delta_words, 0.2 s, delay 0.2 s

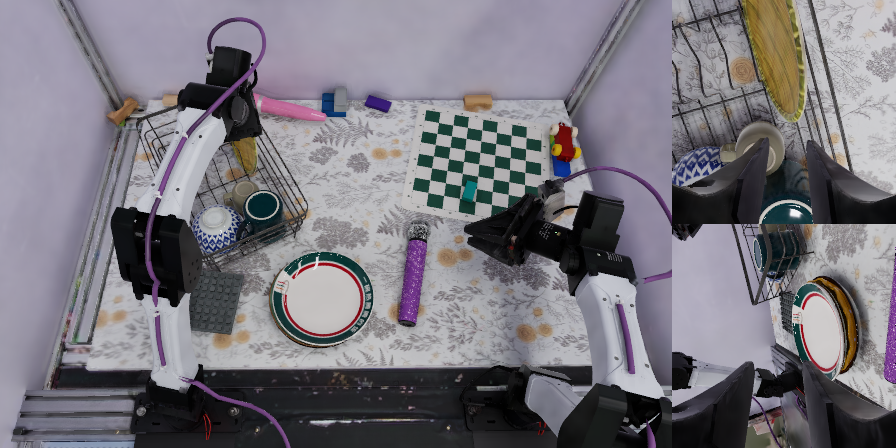R 253 759 424, -73 35 58, 35 93 -12, 36. L -176 775 663, -6 77 63, 98 -9 20, 26. Camera 979, 1 87 50, 100 -1 0

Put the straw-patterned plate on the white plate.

R right 0 tipaway 0 open 1 L right 10 down 1 away 3 cw 2 tipright 4 open 1
